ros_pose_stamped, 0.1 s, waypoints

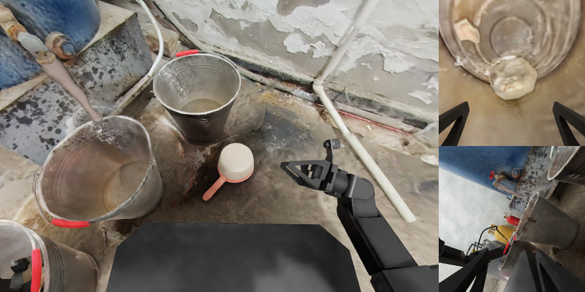R 424 -142 369, 30 94 15, 39 2 -92, 56. L 91 549 125, -26 -9 -96, 42 -91 -3, 99. Base. Camera 220 24 823, 50 2 -87, 1 -100 -1
right_pose: {position: {x: 0.4239, y: -0.1420, z: 0.3689}, orientation: {x: -0.651, y: -0.021, z: -0.251, w: 0.716}}
right_gripper: {position: 0.0556}
left_pose: {position: {x: 0.0912, y: 0.5494, z: 0.1254}, orientation: {x: 0.966, y: 0.216, z: -0.140, w: 0.016}}
left_gripper: {position: 0.0994}
base: {forward: 0.0000, left: 0.0000, turn_left: 0.000}

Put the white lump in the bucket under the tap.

right_pose: {position: {x: 0.4236, y: -0.1423, z: 0.3693}, orientation: {x: -0.651, y: -0.021, z: -0.253, w: 0.716}}
right_gripper: {position: 0.0562}
left_pose: {position: {x: 0.0862, y: 0.5443, z: 0.0854}, orientation: {x: 0.963, y: 0.224, z: -0.149, w: 0.019}}
left_gripper: {position: 0.1000}
